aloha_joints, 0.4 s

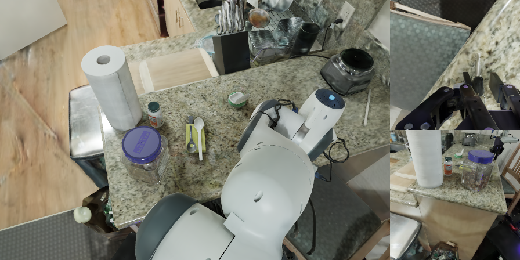R joints -2 17 -6 -110 3 126 -4, 609 -77 17, -1 1 -100, 12 99 0, 30. Camera 134 -2 804, 46 27 -84, 51 -86 0
[-0.030, 0.293, -0.105, -1.915, 0.059, 2.193, -0.068, 0.34]

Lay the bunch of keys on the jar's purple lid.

[-0.030, 0.316, -0.105, -1.900, 0.059, 2.217, -0.068, 0.33]
